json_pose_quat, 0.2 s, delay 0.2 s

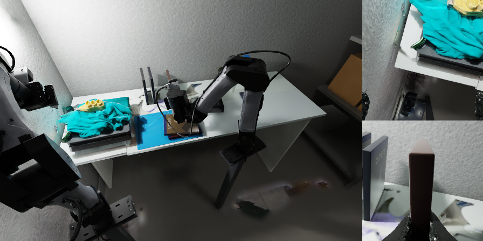R 350 -132 167, 95 -30 -8, -27 -94 22, 14. L 275 357 314, 48 1 -88, 1 -100 -1, 94. Camera -275 158 669, 62 -33 -72, -47 -88 0
{"right": {"position": [0.350, -0.132, 0.167], "rotation": [0.175, 0.734, -0.031, 0.656], "gripper": 0.014}, "left": {"position": [0.275, 0.357, 0.314], "rotation": [0.004, -0.969, -0.004, -0.247], "gripper": 0.094}}

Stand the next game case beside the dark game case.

{"right": {"position": [0.414, -0.127, 0.171], "rotation": [0.079, 0.699, -0.081, 0.706], "gripper": 0.000}}
